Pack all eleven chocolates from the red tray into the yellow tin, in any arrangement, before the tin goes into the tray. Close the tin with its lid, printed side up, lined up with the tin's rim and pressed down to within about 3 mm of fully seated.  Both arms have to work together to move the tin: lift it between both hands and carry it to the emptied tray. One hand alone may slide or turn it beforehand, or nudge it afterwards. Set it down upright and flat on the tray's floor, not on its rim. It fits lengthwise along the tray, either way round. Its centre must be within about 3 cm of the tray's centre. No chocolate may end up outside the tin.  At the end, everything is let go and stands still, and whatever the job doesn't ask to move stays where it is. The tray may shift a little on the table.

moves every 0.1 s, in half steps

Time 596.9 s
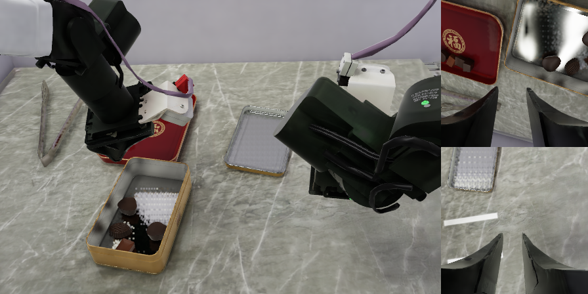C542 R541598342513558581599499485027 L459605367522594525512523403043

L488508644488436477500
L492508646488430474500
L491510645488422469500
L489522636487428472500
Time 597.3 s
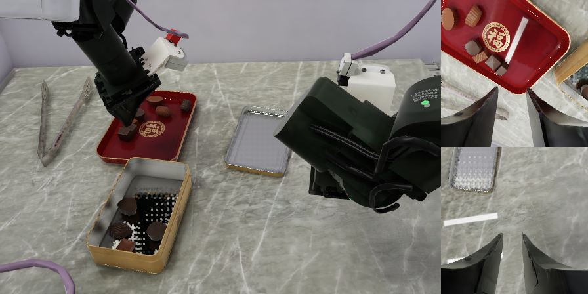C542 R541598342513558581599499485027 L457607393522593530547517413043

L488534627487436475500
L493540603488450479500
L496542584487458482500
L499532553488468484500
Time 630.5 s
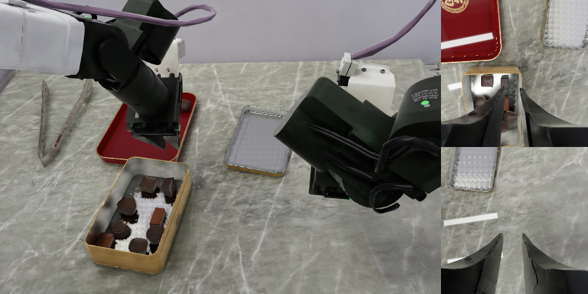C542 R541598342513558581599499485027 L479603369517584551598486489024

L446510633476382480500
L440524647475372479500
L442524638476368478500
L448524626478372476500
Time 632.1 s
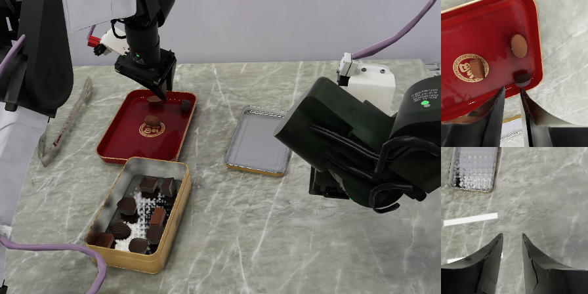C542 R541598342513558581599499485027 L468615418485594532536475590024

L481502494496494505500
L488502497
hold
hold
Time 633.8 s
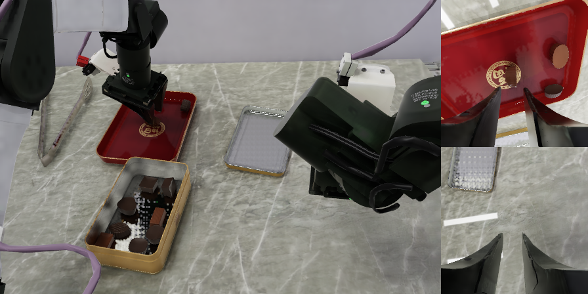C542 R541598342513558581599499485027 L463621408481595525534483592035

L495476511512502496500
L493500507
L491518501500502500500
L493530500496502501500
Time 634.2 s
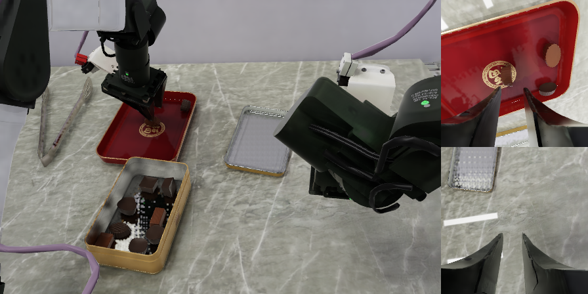C542 R541598342513558581599499485027 L463620409482594528533479592035

L496534501494502502500
L494542499492502503500
L496536501494502502500
L495520504
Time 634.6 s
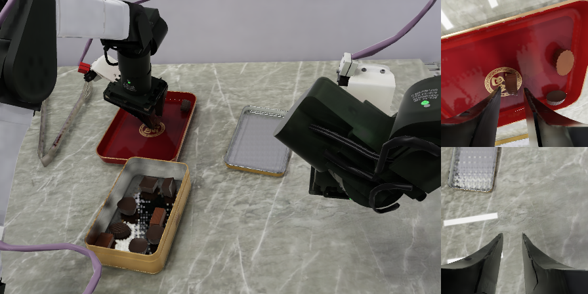C542 R541598342513558581599499485027 L462626408481595524534484593035

L497504507
L497500507
L497500507500502500494
L496500505500502500494
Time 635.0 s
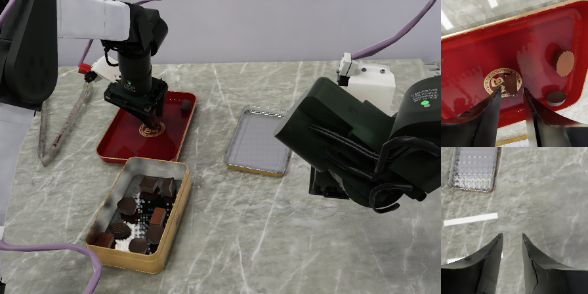C542 R541598342513558581599499485027 L462626408481595524534483593032

L496500505500502500489
L498500504500502500489
L498500504500502500489
L502500503500502500489
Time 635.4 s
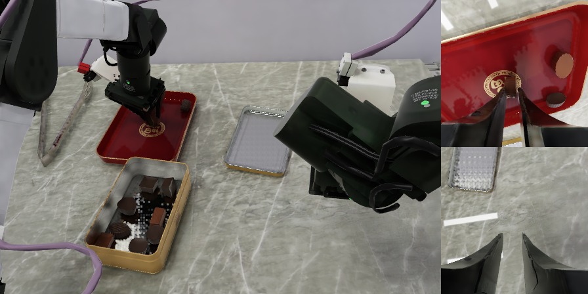C542 R541598342513558581599499485027 L462626409481595524534483592018

L501500502500500500490
L503500500500500500492
L502500499500500500492
L502500499500500500495
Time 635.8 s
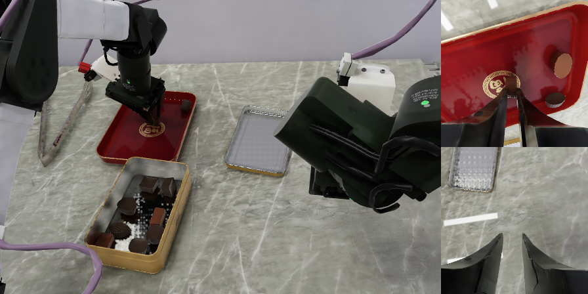C542 R541598342513558581599499485027 L462626409481595524535483592015

L502500499500500500504
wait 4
L500464497504504499500
L500426497510508497500
L500380480509530499500
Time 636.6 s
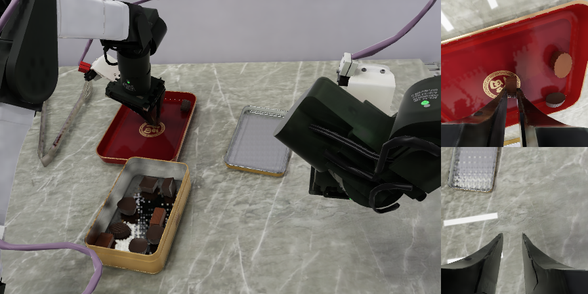C542 R541598342513558581599499485027 L462625409481595525536483592016

L500334463507552500500
L500344418504578502500
L499382380502596506500
L498438336496600508500
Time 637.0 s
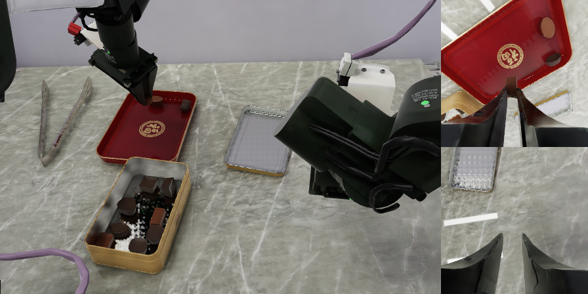C542 R541598342513558581599499485027 L460606398488594532563482576016

L501482317493600510500
L509496321495598506500
L518494327500598503500
L519488331503596500500
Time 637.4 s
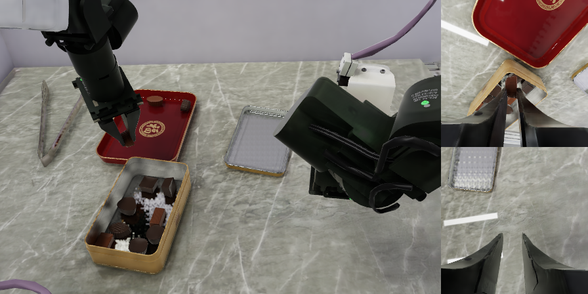C542 R541598342513558581599499485027 L459606369497596527590491542016

L514486332504594499500
L512492331503596500500
L509498328500596503500
L507536352497580502500
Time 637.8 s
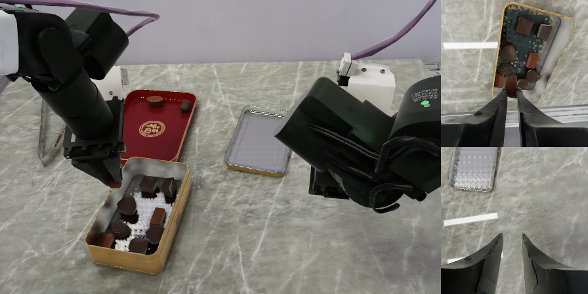C542 R541598342513558581599499485027 L460604344508595529600492499016

L502572373494562502500
L498608422480536510500
L501622467472520513500
L511592502475510510500
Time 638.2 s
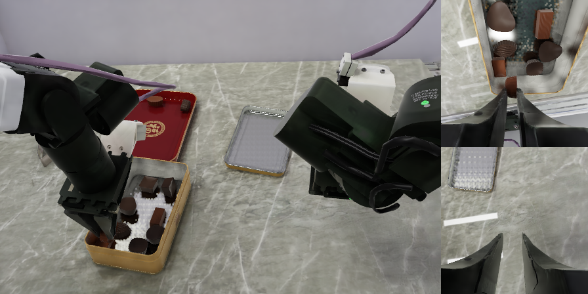C542 R541598342513558581599499485027 L459618331504599515598499480016

L514568505482506506500
L511530502493504500500
L508508501
L507502500501502494514
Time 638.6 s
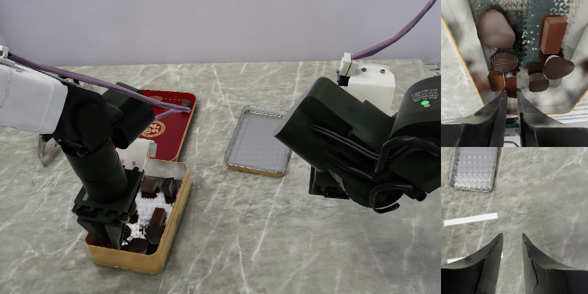C542 R541598342513558581599499485027 L459624332501600510598501479016

L507500500501502494508
L506500498499500496506
L506500498
L505500496
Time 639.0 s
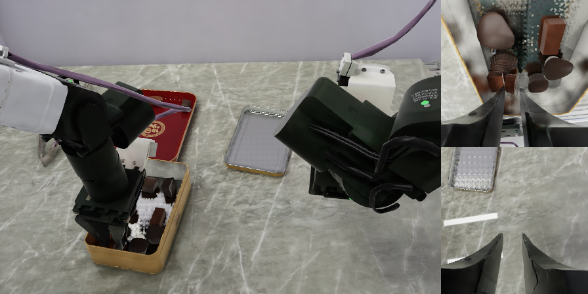C542 R541598342513558581599499485027 L459624332501599510598501479024

L505500496
L505500496
L502476499513500491500
L500452500525500484500
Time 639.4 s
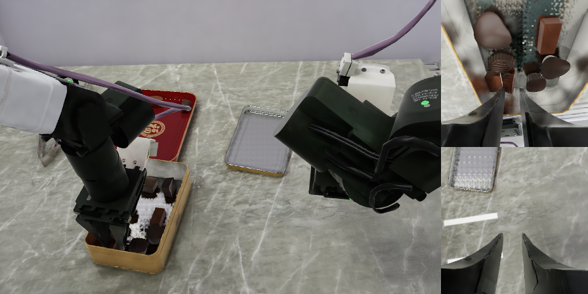C542 R541598342513558581599499485027 L460623332504599512598499479024

L498416501545500473500
L498392501559500465500
L504410544547498476508
L512436588530498491508
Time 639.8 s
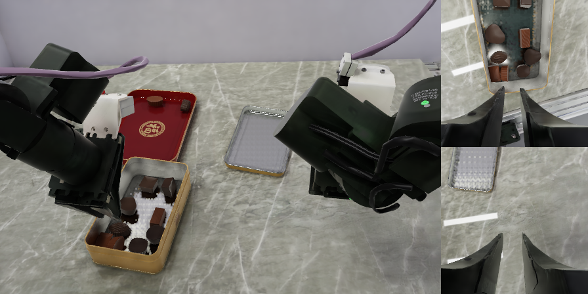C542 R541598342513558581599499485027 L461606335521589540597488477028

L522482637514496502507
L531500673512496506500
L537500688520498500500
L541482697528500497500
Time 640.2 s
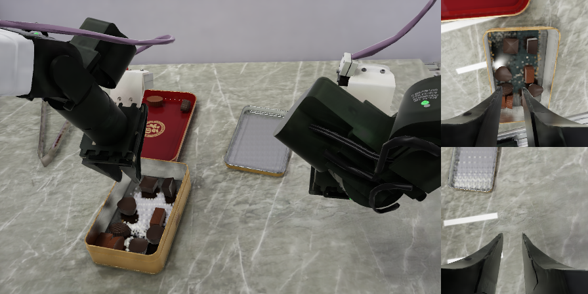C542 R541598342513558581599499485027 L465609356516591539598492480031

L544478705531500495500
L542484702528500497500
L540492696527500500500
L536496693527498500500
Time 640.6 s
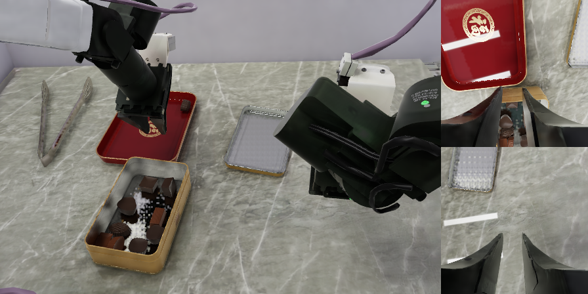C542 R541598342513558581599499485027 L472609386517586547597493479031

L534504687526498501500
L530512685523496501500
L522518664520496503500
L515522644517494503500
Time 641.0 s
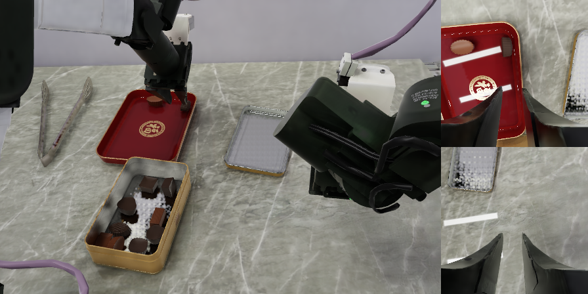C542 R541598342513558581599499485027 L479613412518582555597493478031

L505518603512494503500
L499510574511496505500
L492502543508496504500
L489496525505496504500
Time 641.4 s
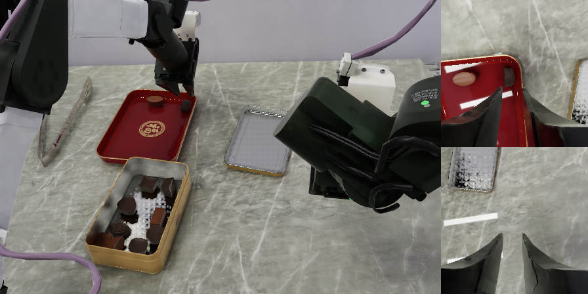C542 R541598342513558581599499485027 L481616422518580558597494478031

L487494517505496504500
L486494515505496504500
L486496515505496504500
L488496514505496504500
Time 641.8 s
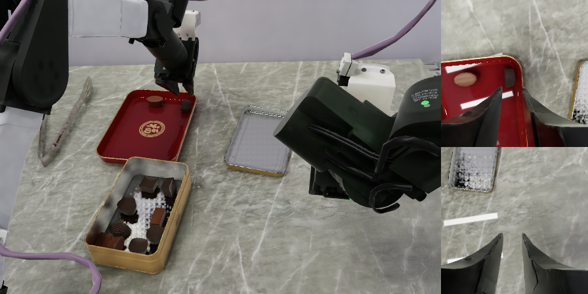C542 R541598342513558581599499485027 L480615422517580558598495478031

L488496514504496502500
L493496510
L499496508
L501498504
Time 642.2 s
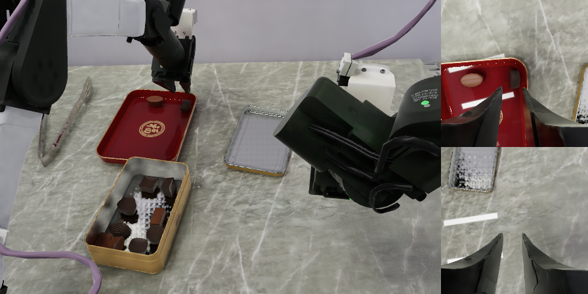C542 R541598342513558581599499485027 L479615424515579559598496480031

L504500502
hold
hold
hold
hold
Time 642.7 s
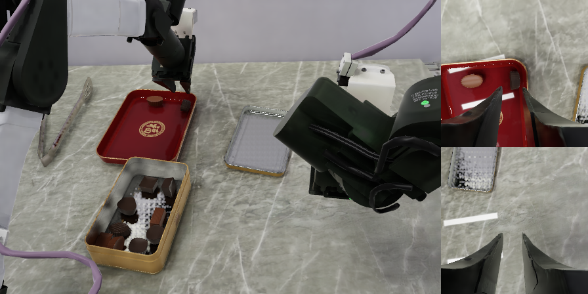C542 R541598342513558581599499485027 L479615424515579560598496480031

hold
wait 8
L502516499496500501500
L503532500494500502500
L501546502491500504500
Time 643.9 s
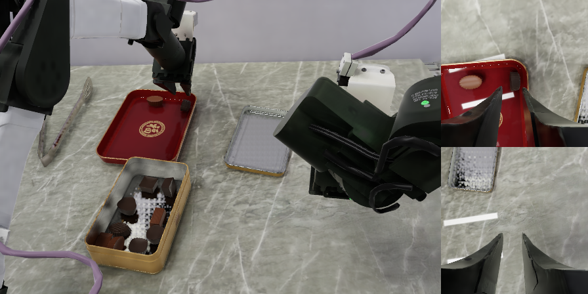C542 R541598342513558581599499485027 L479618424515580558598496480031

L501550502491500504500
L501536504494500502500
L500524503496500501500
L501506504
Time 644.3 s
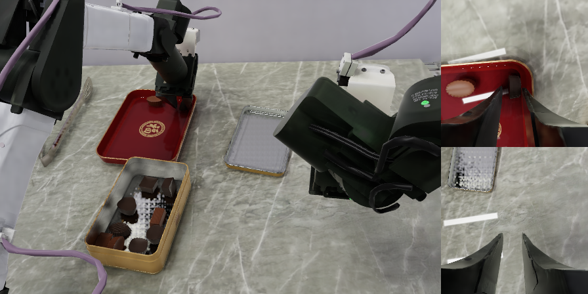C542 R541598342513558581599499485027 L479626424513583555598497480031

L504498505
L505490506
L503488508
L503488508502498499494
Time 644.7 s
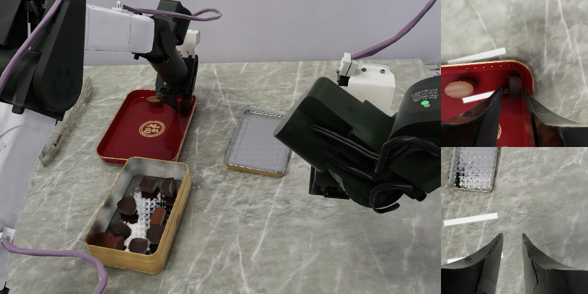C542 R541598342513558581599499485027 L479626424513583554598497480031

L502490506502498499494
L502492503500500500489
L499498498498500501489
L499500496498500501489
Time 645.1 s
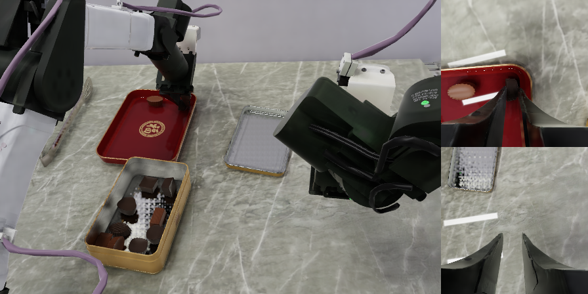C542 R541598342513558581599499485027 L479625425514582556598497480018

L499502496498500501490
L498504494497500500491
L498504497497500500494
L498504497498500501494
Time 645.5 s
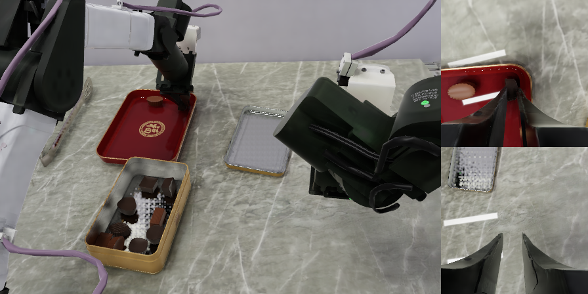C542 R541598342513558581599499485027 L479625425514582556598497480016

L499504496498500501504
L499504496
L498504497
L498504497
L499504496
L499504496
L499504496
L498504497
L498504497
L498504497
L499504496
L499504496
L499504496
L498504497
L498504497
L498504497
L499502496
L499504496
L499502496
L498504497
L498504497
L498504497
L499504496
L499504496
L499502496
L504434509511500495500
L511366522525500490500
L506322501521500492500
L503280483519500492500
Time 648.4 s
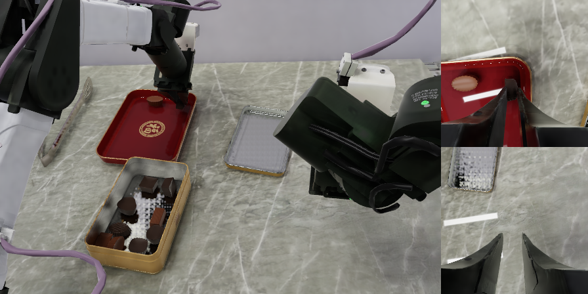C542 R541598342513558581599499485027 L478620422513583554598497480016

L493298436516500491500
L487338396511500492500
L479398355507502493500
L482442342504502495500
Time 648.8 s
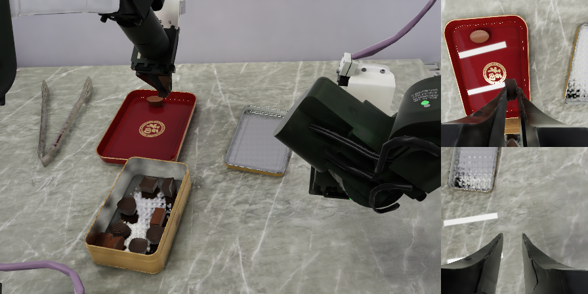C542 R541598342513558581599499485027 L472603402513585551598498479016

L487462349505500494500
L491462361509498491500
L491456368512498489500
L489452372515496489500
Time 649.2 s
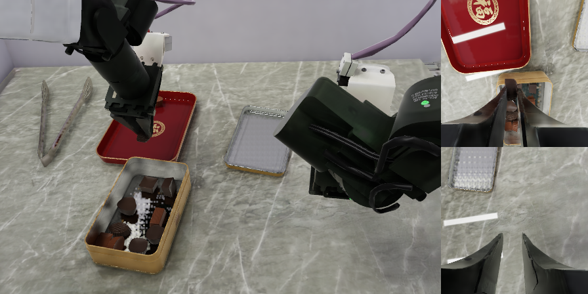C542 R541598342513558581599499485027 L467604373512590543597498477016

L495492397515496489500
L499534420513496491500
L508576474505494496500
L517592520498494501500
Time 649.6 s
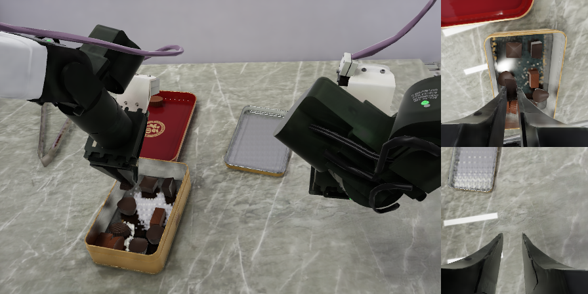C542 R541598342513558581599499485027 L464614354511592537597498477016

L529560553504494499500
L531536559508494497500
L527498555515494494500
L523488542514496492500
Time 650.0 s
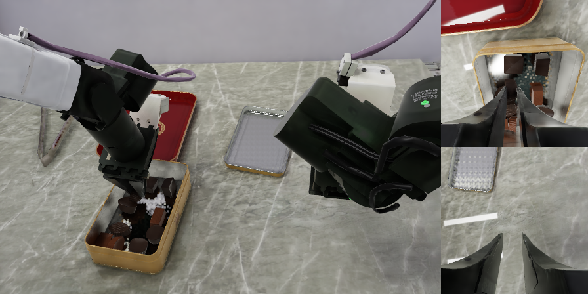C542 R541598342513558581599499485027 L465622357509593534597499478017

L519486536511496495514
L518484532511496495508
L518484532511496495506
L516480533513496493500
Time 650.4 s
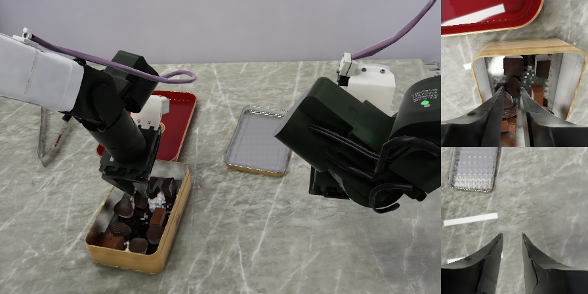C542 R541598342513558581599499485027 L465623357509594534598499478025

L516478533513496493500
L515480531512498496500
L513484525509498496500
L508464514515500494500
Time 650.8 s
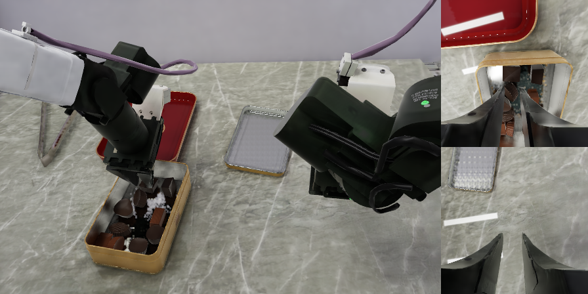C542 R541598342513558581599499485027 L467620361510592539598498479025

L503446500519500492500
L498408494531500485500
L497376490539500479500
L491390519535526490513
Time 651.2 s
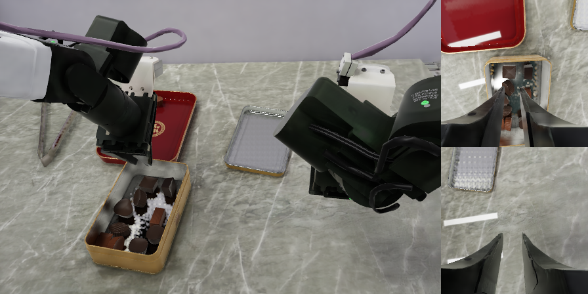C542 R541598342513558581599499485027 L468606363518582554597493479026

L489424553524550505513
L485476602514568522510
L483502638513578528500
L488510651513586528500
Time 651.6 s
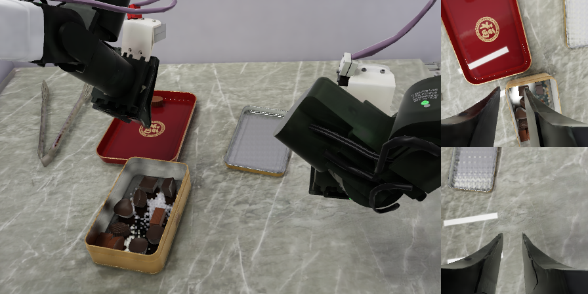C542 R541598342513558581599499485027 L466600380525579556590502457037

L494508652514590527500
L500500653519602526500
L501500645520610528500
L498516634517602527500
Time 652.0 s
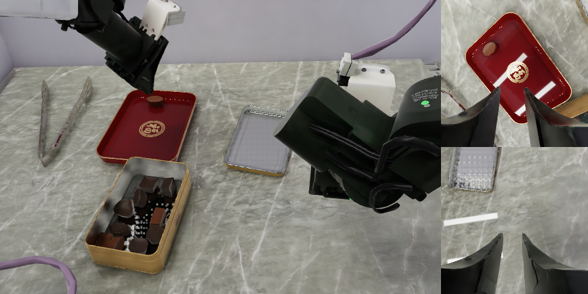C542 R541598342513558581599499485027 L464600408535578552566519427037

L497532626510590525500
L495558592500576520500
L494578566490566517500
L491584521482554513500
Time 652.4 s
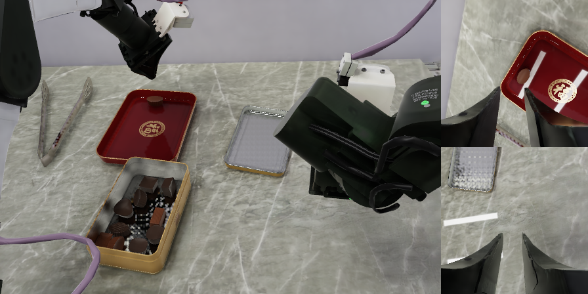C542 R541598342513558581599499485027 L464607429541580544537529412037

L491578494477544509500
L493552473478532504500
L498524470484524499500
L499506471489516495500
